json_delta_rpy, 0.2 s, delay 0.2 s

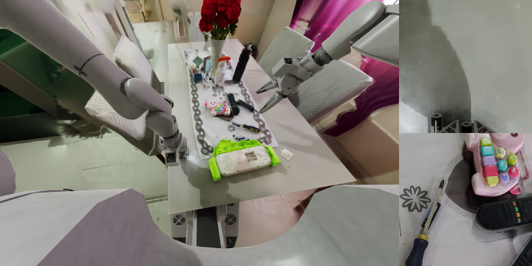R 487 -291 173, 17 35 -92, 98 -13 14, 119. L 250 131 23, 0 0 -100, -9 100 0, 8. Base. Head 0 58. Camera 47 24 588, 52 0 -85, -1 -100 -1

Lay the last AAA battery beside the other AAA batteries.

{"left": {"position": {"x": 1.0, "y": -0.2, "z": -0.4}, "grip": 0.04}}
